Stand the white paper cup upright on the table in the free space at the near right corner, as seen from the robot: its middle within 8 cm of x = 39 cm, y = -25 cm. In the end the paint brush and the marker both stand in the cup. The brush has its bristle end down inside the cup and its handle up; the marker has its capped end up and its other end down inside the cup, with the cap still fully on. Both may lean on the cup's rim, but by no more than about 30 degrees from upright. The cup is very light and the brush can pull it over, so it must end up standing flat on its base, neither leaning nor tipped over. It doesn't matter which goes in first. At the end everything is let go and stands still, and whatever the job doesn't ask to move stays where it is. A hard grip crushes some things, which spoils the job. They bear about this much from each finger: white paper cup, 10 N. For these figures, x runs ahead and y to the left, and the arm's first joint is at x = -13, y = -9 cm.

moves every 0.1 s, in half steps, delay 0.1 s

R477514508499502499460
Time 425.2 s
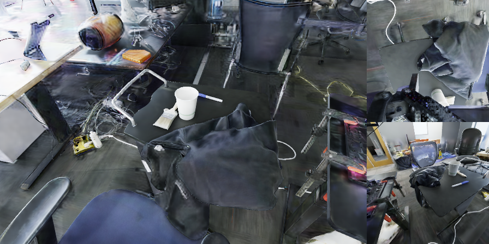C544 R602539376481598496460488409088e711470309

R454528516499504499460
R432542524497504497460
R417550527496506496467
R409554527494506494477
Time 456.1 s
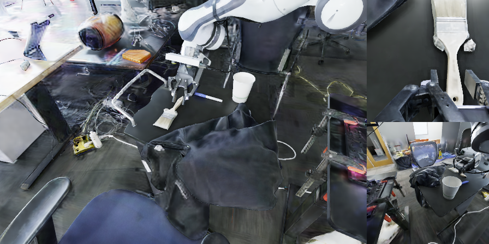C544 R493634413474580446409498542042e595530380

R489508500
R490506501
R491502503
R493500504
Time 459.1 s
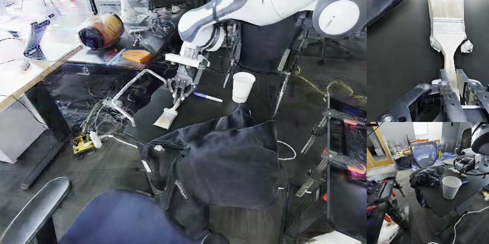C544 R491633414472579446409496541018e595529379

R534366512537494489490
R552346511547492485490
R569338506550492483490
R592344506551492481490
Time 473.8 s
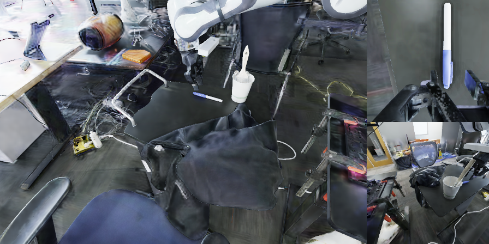C544 R516627433525596486456498410042e594524379

R494498500
hold
hold
hold
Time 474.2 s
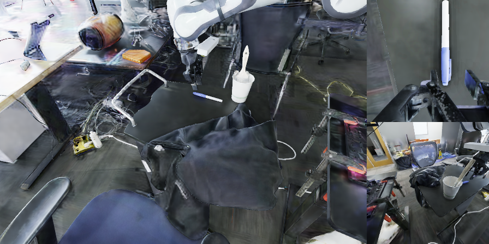C544 R515626433524596486455498411042e594524378

hold
R506500500
R506500500
R506500500
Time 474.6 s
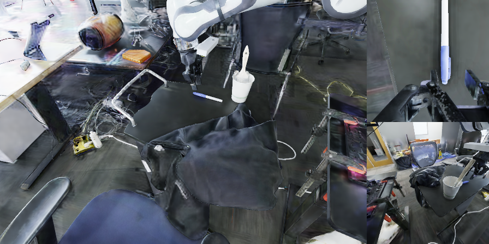C544 R514626433524596487455499411042e594524378

R506500500
R506498500
R504496501
R504496501
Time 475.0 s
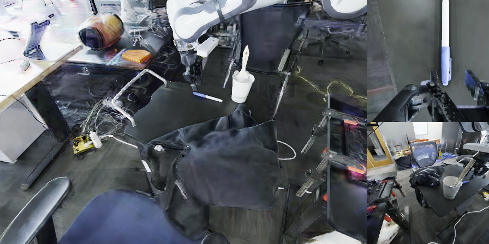C544 R515627433524596487455499411042e594524378

R504494501
R503496500
hold
hold
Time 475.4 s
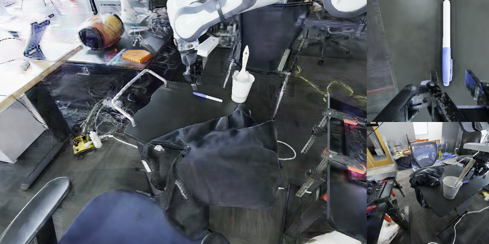C544 R515626433524596487455500411042e594523378

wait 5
R500506500
R500512500
R500514500
R501518499
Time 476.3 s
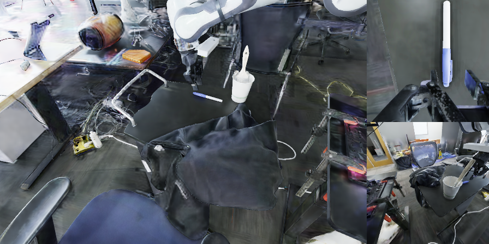C544 R516627433525596488455500410042e594523378

R500522500500498500500
R500524500
R500526500
R499528501
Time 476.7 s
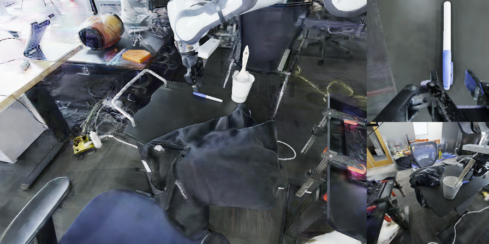C544 R516628432525596488455500410042e594523378

R499528501
R499528504
R497530503
R497528503
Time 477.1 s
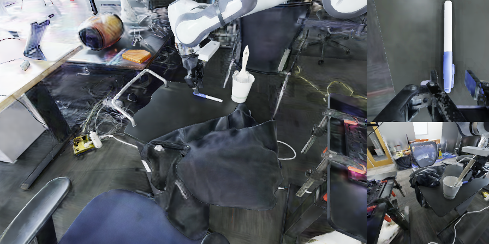C544 R517631432525596488456500410042e594524378

R497530503
R497530503
R497530503
R496524504
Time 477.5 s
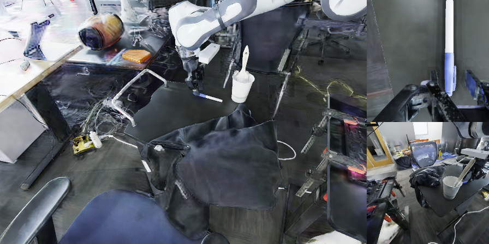C544 R517633432525596488456500410042e594525378

R494518503
R493514504
R493512504
R493512504
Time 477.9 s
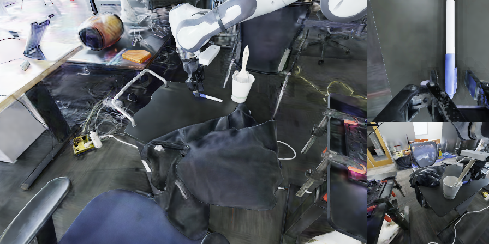C544 R517635432525596488456500410042e594526378

R493512504
R493510504
R493508504
R494504506
R496502504
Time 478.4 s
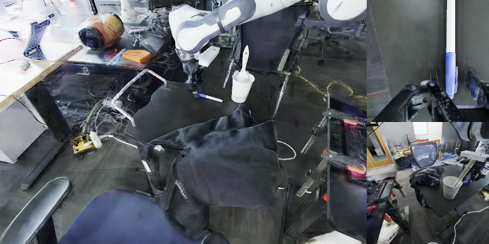C544 R517636432525596488456500410042e594527378

hold
hold
R504496499
R506496497
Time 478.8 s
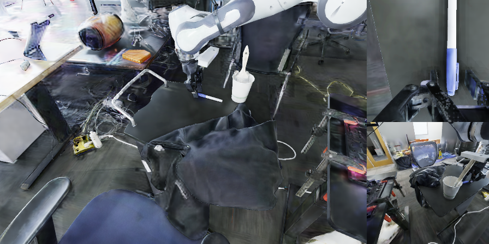C544 R516636433524596488456500410042e594529378

R506496497
R506496497
R506496497
R503496497
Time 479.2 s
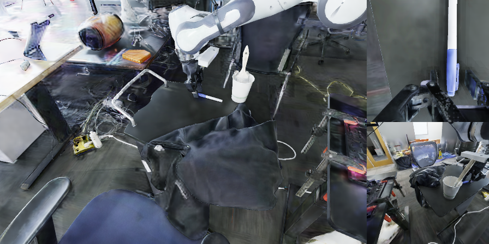C544 R516636432524596488456500410042e594529378

R503496497
R501496499
R501496499
R501496499
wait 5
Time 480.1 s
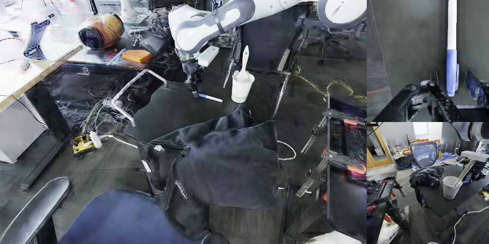C544 R516636432525596488456500410042e594529378

hold
hold
R501502499499500499460
R501500499499500499460
R500500500500500500461
